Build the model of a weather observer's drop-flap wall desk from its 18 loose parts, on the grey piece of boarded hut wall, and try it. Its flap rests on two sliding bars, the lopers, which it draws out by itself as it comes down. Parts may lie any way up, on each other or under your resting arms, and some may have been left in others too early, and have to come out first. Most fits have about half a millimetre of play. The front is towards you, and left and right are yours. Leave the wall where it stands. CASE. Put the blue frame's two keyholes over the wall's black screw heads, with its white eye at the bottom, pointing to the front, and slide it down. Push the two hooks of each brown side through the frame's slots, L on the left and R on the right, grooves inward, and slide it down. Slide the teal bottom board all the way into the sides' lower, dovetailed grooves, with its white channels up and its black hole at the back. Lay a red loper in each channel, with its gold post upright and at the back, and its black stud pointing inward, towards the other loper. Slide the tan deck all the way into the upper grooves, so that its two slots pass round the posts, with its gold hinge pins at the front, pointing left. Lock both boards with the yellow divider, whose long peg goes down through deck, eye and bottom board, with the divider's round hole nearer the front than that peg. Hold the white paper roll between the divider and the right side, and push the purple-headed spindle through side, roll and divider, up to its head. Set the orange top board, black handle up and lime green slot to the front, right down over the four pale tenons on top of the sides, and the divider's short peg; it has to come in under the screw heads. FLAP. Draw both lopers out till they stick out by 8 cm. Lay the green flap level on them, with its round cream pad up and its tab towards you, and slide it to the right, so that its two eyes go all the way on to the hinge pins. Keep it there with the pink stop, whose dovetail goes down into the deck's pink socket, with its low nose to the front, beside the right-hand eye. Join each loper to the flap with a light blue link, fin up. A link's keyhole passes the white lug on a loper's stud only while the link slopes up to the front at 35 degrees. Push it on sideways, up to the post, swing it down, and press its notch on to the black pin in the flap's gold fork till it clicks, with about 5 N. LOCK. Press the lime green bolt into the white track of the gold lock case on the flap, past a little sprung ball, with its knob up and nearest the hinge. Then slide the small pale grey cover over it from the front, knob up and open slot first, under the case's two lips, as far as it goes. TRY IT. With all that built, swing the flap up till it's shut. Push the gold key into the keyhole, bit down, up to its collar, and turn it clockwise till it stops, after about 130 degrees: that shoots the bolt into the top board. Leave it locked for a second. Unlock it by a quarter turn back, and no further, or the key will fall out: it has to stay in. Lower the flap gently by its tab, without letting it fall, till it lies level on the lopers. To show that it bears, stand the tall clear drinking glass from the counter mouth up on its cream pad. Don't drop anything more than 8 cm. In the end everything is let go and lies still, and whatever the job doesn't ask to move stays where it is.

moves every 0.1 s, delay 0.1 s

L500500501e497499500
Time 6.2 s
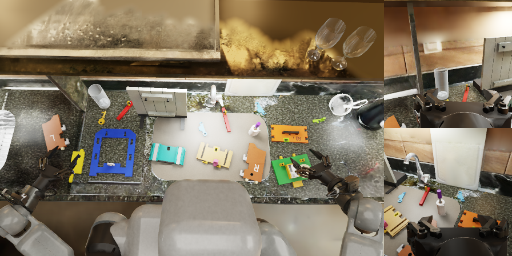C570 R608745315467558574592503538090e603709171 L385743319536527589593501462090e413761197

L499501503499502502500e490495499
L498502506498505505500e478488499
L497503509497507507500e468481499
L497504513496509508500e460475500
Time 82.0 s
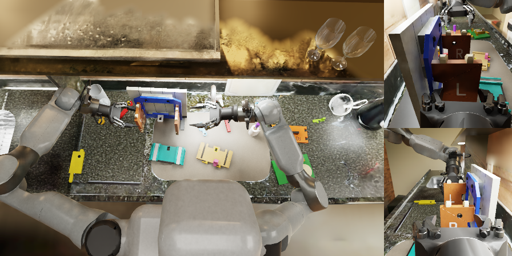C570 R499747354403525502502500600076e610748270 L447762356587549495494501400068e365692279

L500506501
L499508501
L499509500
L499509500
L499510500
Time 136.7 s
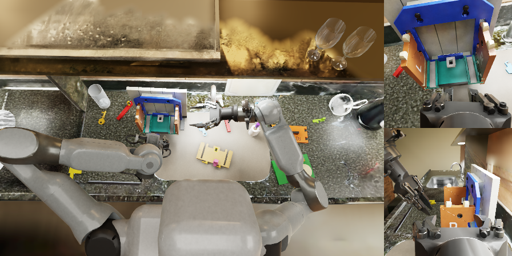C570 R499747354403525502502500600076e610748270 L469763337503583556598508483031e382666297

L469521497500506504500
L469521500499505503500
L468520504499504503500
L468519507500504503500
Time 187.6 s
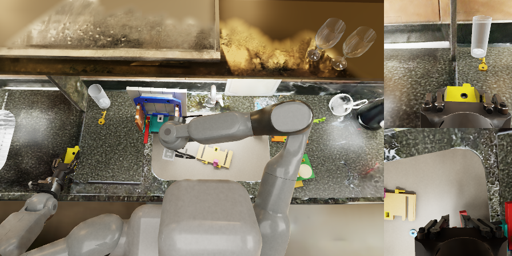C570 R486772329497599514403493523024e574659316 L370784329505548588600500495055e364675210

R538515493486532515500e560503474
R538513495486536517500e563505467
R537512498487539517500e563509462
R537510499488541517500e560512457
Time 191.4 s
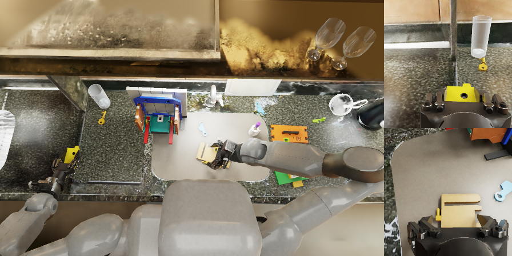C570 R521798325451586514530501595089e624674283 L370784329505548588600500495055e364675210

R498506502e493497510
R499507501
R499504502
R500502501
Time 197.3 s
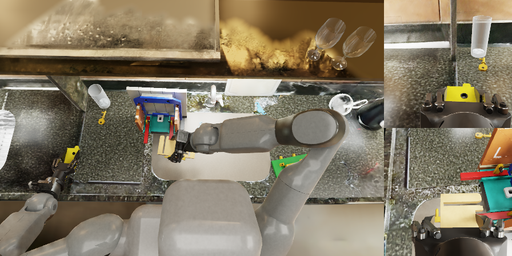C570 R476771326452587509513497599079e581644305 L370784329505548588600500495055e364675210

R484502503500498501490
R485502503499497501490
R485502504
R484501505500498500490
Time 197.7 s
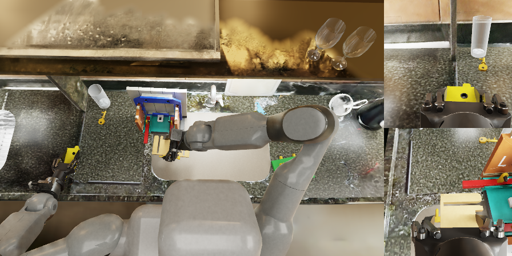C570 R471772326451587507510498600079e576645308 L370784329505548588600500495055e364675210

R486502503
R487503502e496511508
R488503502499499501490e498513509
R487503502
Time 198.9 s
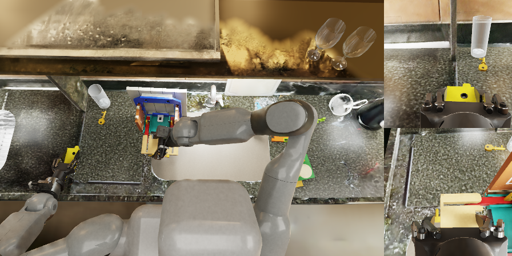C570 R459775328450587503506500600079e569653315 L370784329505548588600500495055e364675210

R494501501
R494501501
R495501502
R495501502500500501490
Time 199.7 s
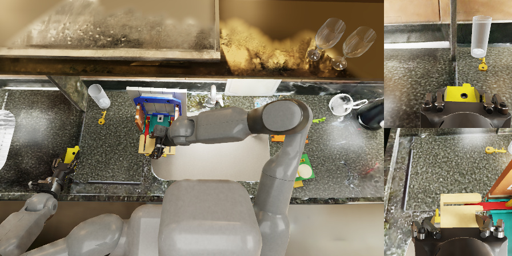C570 R456776329449586502505500600079e568656316 L370784329505548588600500495055e364675210

R501502506
R501502506
R500501504
R500500503
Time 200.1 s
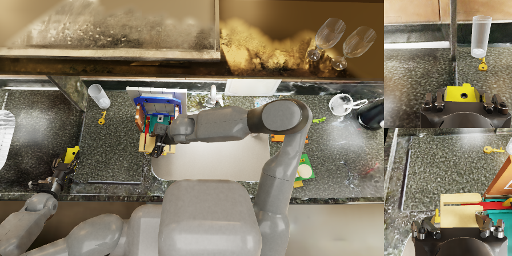C570 R456777331449586502505500600079e568656317 L370784329505548588600500495055e364675210

hold
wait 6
R500500502
R500500504
R501501505
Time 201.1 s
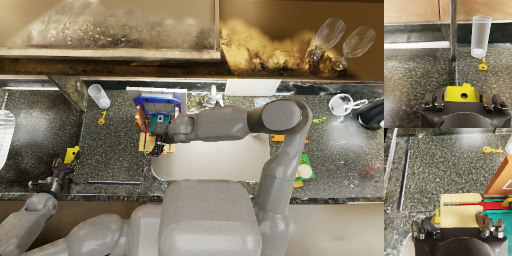C570 R456777332449586502505500600079e568657317 L370784329505548588600500495055e364675210

R501501504
R501501504
R500501504
R500501504
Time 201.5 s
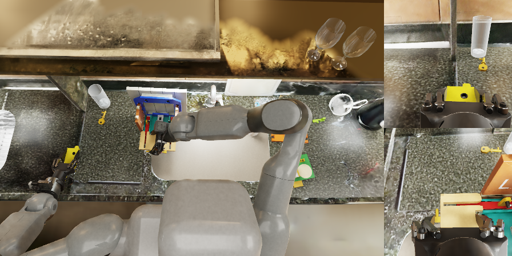C570 R456777333449586502505500600079e568657317 L370784329505548588600500495055e364675210

R500500502
R500500501
R500500501
R500500502
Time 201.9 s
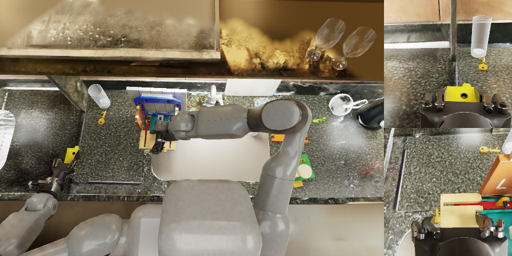C570 R456777334449586502506501600079e568657317 L370784329505548588600500495055e364675210

hold
R500500502
hold
R500501502
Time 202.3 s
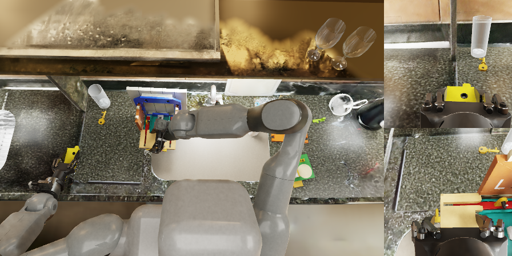C570 R456777335449586502506501600079e568657317 L370784329505548588600500495055e364675210

R500501502
R500500502
R500500502
R500500502
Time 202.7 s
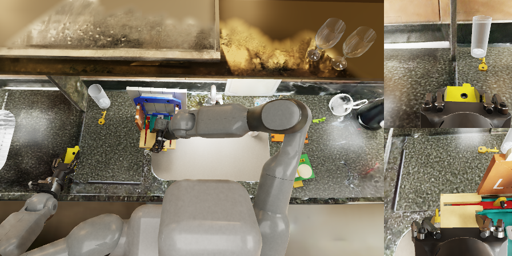C570 R456777336449586502506501600079e568657317 L370784329505548588600500495055e364675210

R500500503
R500500504
R500500505
R500500505
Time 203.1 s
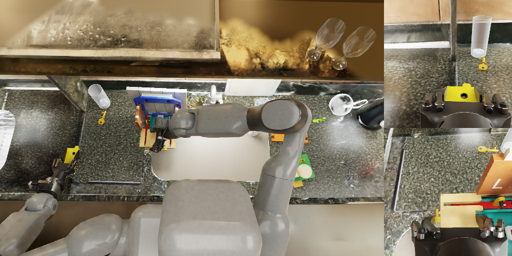C570 R456777336449586502505501600079e568657317 L370784329505548588600500495055e364675210

R500499505
R500499506
R500499506
R500499507
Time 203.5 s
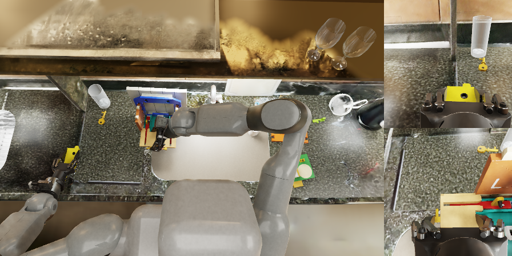C570 R456777337449586501505502600079e568657317 L370784329505548588600500495055e364675210

R500499507
R500499508
R500499508e502504501
R500499508e502504501
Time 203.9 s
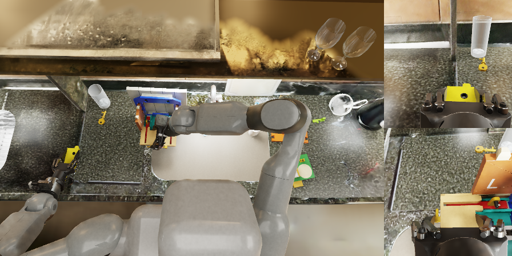C570 R456777339449586502505501600079e568658317 L370784329505548588600500495055e364675210

R500499506
R500499506
R500499506
R500499506
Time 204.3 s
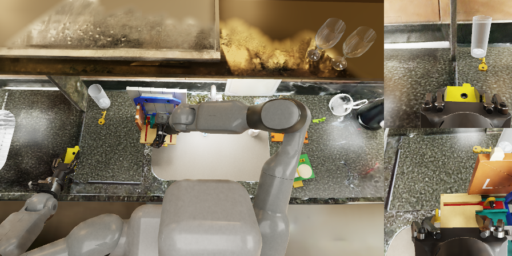C570 R456777341449586502505501600079e568659318 L370784329505548588600500495055e364675210

R500499507
R500499507
R500499508
R500499508
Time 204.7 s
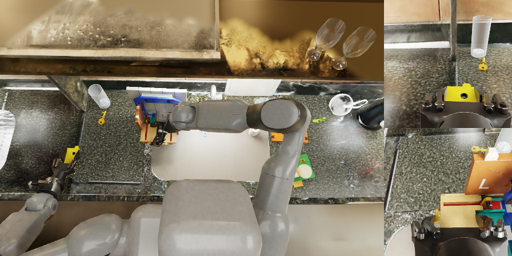C570 R457777342449586502505501600079e568659318 L370784329505548588600500495055e364675210

R500499508
R500499508
R500499507
R500499507
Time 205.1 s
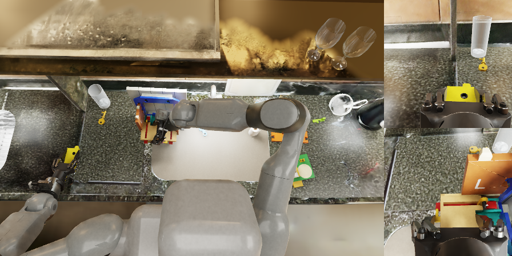C570 R457777344449586502505501600079e568659318 L370784329505548588600500495055e364675210

R500499508
R500499508
R500499508
R500499508
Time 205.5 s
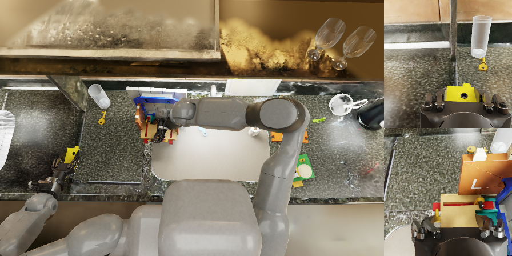C570 R457777346449586502505501600079e567659318 L370784329505548588600500495055e364675210

R500499508
R500499508
R500499508
R500499508
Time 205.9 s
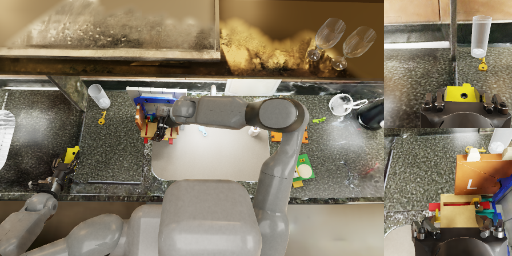C570 R457777348449586502505501600079e567660318 L370784329505548588600500495055e364675210

R500499508
R500499508
R500499507
R500499507
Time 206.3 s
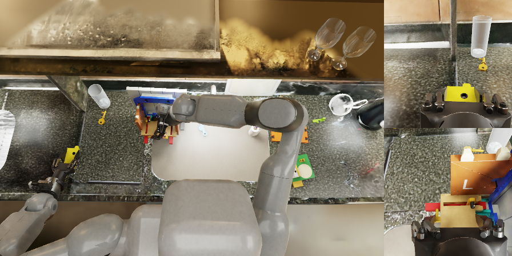C570 R457777350449586502505501600079e567660319 L370784329505548588600500495055e364675210

R500499508
R500499508
R500499508
R500499507
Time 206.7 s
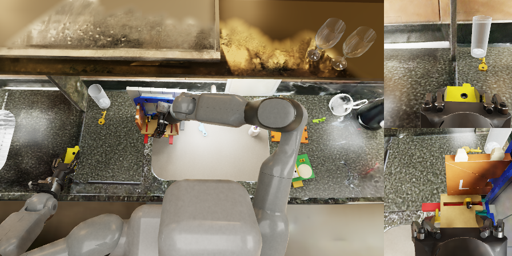C570 R457777352449586502505501600079e566660319 L370784329505548588600500495055e364675210

R500499508e502505502
R500499508e502505502
R499499507
R500499505
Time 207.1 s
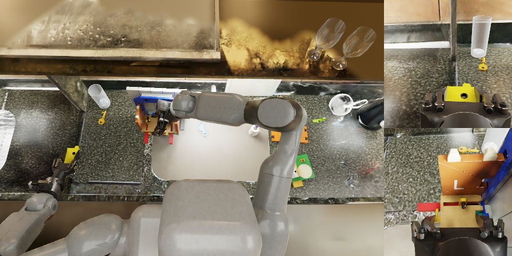C570 R457777354449586502505501600079e567662319 L370784329505548588600500495055e364675210

R500499504
R500500505
R500500506
R500500505
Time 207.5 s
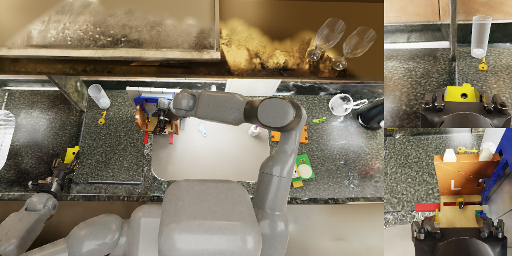C570 R457777355449586502505501600079e566662319 L370784329505548588600500495055e364675210

R500499506
R500499506
R500500506
R500500506
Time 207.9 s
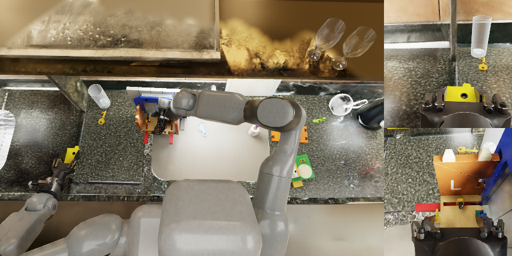C570 R457777355449586501505502600079e566662320 L370784329505548588600500495055e364675210

R500500500500500500490
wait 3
R500500501500500500514
R500500501500500500509
R500500501500500500507
hold
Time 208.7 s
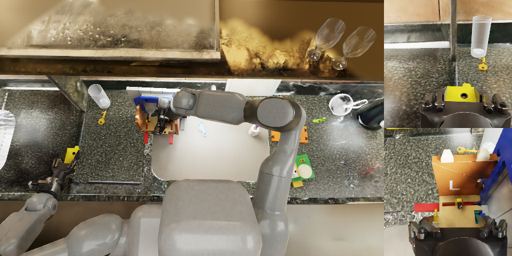C570 R457777356449586501505502600087e566662320 L370784329505548588600500495055e364675210

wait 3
R502497499
R504494499
R508487500
R511482499
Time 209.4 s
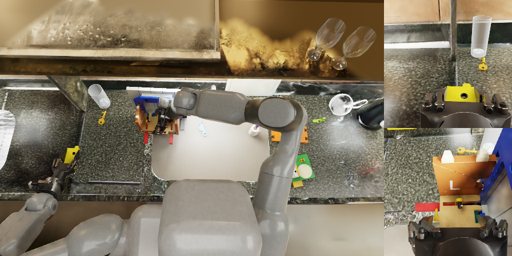C570 R458776355449586501505502600087e567661319 L370784329505548588600500495055e364675210

R507473491
R501466480
R497462475
R498462476
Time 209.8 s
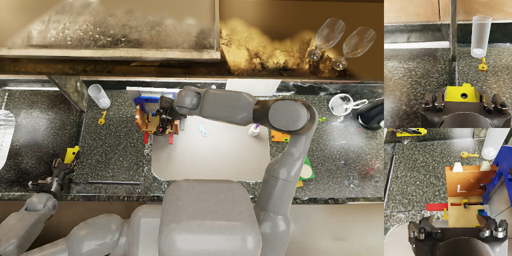C570 R460765350449586500505503600087e572654314 L370784329505548588600500495055e364675210

R498462476e502464478
R498462476e498461475
R500464477
R500465476
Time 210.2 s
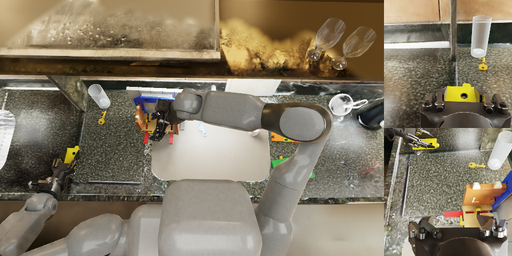C570 R459750340448586500506503600087e573642307 L370784329505548588600500495055e364675210

R499478486e500479482
R500491496e497487490
R503501499
R501501498
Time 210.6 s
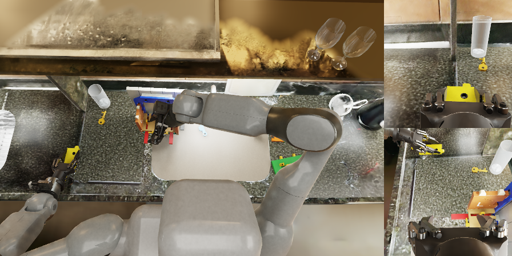C570 R459743336448586501505502600087e574636301 L370784329505548588600500495055e364675210

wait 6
R498502496498500503500e504505503
R491505487491500511500e516520511
R485506478483500520500e531540519
R485505475478502527500e543558521
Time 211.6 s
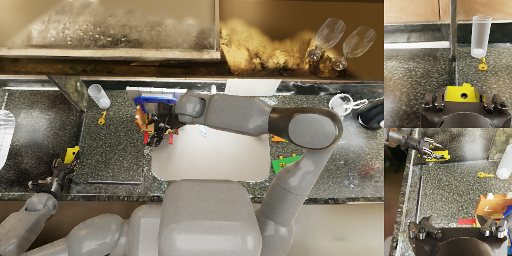C570 R456743331440579493503511599087e578641303 L370784329505548588600500495055e364675210

R490502478476505531500e550569516
R499499484477507531500e551573507
R508498491480509527500e546567498
R512499497485508521500e537553492
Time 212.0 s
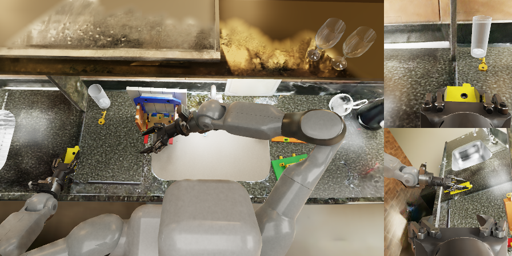C570 R452742323412543478497541591087e594665309 L370784329505548588600500495055e364675210

R511500500491506513500e523534492
R506501502496503506500e511515495
R502500501
hold
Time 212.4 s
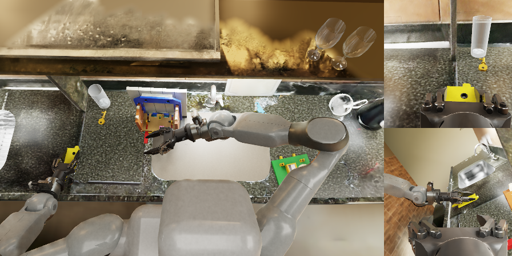C570 R455742322405525480495551586087e603677307 L370784329505548588600500495055e364675210

R501500503
R501499503
R500500502
hold
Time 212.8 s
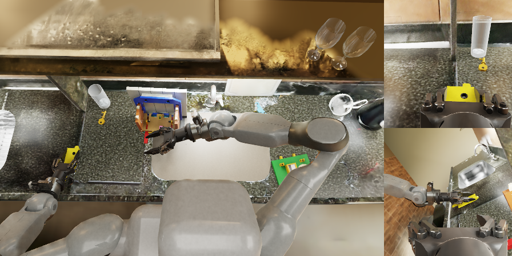C570 R455742322405525480495551586087e603678307 L370784329505548588600500495055e364675210

hold
L504500501500501499490e500500501
L516500505500503496490e498503504
L532500511501507491490e495507509
L547497515502511486490e493510515
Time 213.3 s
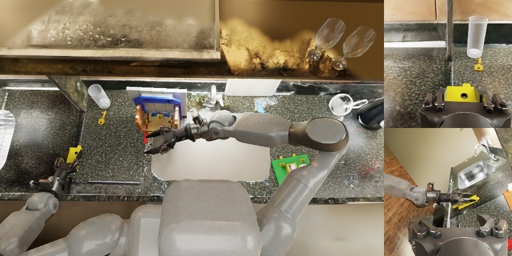C570 R455742322405525480495551586087e603678307 L375784330510548587600495491055e363676212

L557493517503513483490e492513519
L565487518504515481490e492515522
L572479516505517479490e492517525
L574471512506518478490e492517528
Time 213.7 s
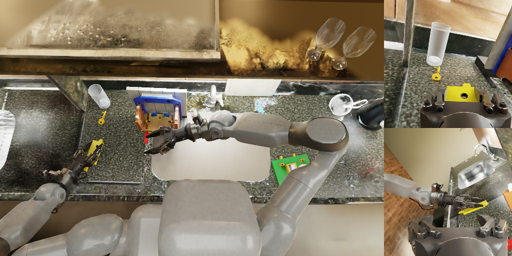C570 R455742322405525480495551586087e603678307 L401780337540536584591470470055e360682220

L574463508507519476490e493518531
L571456504508520476490e494519532
L564451499509520477490e496518533
L555448494510519477490e498517533
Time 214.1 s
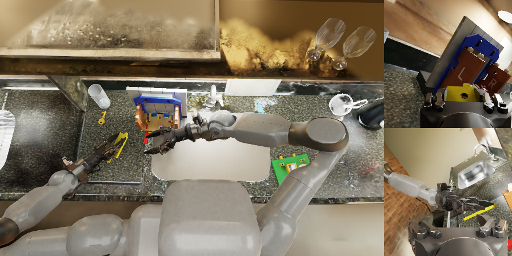C570 R455742322405525480495551586087e603678307 L433762339571508570562447442055e357689233

L546449491510518478490e499516532
L537452488509516480490e501515529
L528456487509514482490e502512526
L520461487509512485490e502510524
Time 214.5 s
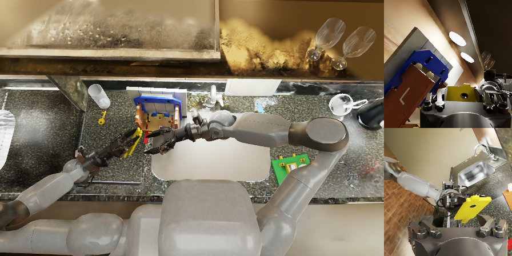C570 R455742322405525480495551586087e603678307 L451741334584473548526442423055e357696245

L514470489507510488490e503508520
L508479492505507491490e502506514
L504488495503504495490e501503508
L501496499e500501503
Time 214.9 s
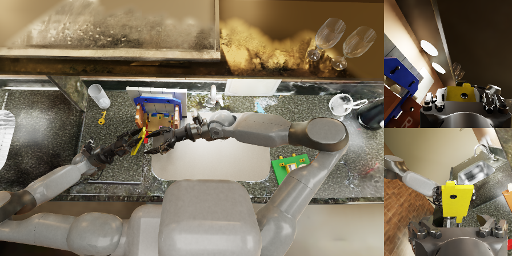C570 R455742322405525480495551586087e603678307 L457729330583456534506447415055e357699253

hold
hold
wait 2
R496501499500500500481
R492502499500500500481
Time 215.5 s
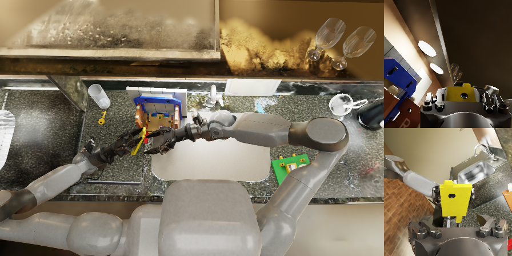C570 R455742322405525480495550586085e603678308 L457728330583455533505448415055e357699253

R490502498500500501486
R491502498
R492502498
R495501499
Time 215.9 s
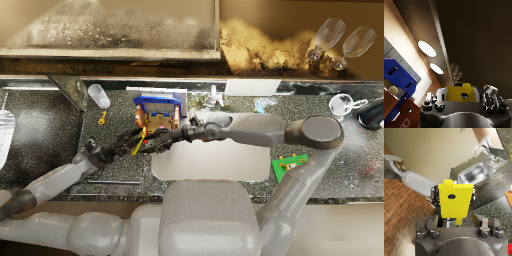C570 R451743322405524480495550586068e601679309 L457728330583455533505448415055e357699253

R495501499
R495501499
R494501498
R495501499
